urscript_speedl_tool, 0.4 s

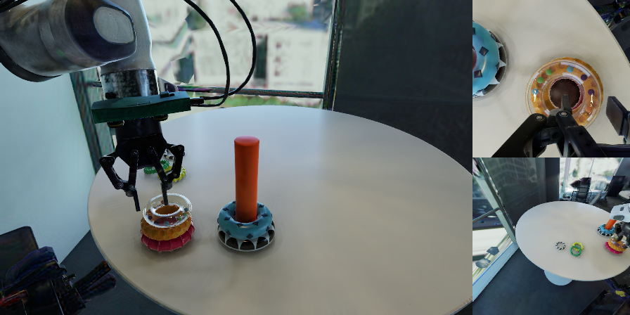R -148 337 461, 13 94 -32, -94 1 -33, 43. Camera 414, 0 48 88, 100 0 0

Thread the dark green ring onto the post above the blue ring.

speedl(in_tool([-0.221, -0.016, -0.144, 0.21, 0.64, -0.05]), a=5)
rq_move(80)
